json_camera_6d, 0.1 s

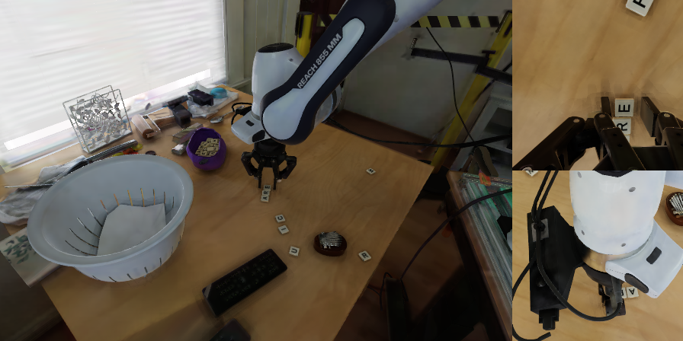R 30 35 746, -2 77 64, 99 10 -9, 35. Camera 516, 2 -77 -64
{"arm": {"position": [0.030, 0.035, 0.746], "rotation": [0.133, -0.629, 0.766, 0.991, 0.097, -0.093], "gripper": 0.035}}

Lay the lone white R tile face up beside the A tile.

{"arm": {"position": [0.030, 0.029, 0.741], "rotation": [0.142, -0.628, 0.765, 0.990, 0.102, -0.100], "gripper": 0.051}}
